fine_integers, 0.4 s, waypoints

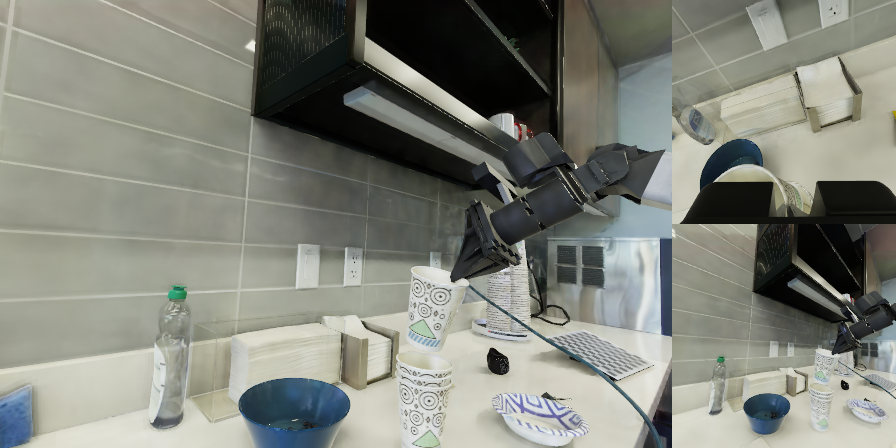R 484 107 276, 87 12 -48, -3 -95 -30, 3. Camera 166 585 311, 81 -58 7, -58 -81 6
48431,10723,27560,-24943,2615,-14516,301

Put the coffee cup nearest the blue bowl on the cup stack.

50353,10775,19988,-26099,3008,-12147,216
